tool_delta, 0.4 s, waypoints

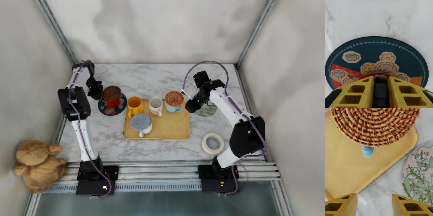R 156 806 500, -25 94 21, 65 1 76, 36. L -374 896 621, 8 100 0, 2 0 100, 14. Camera 951, 0 85 52, 100 0 0

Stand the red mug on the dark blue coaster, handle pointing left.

R509491522496500511501 L500500501500500500486
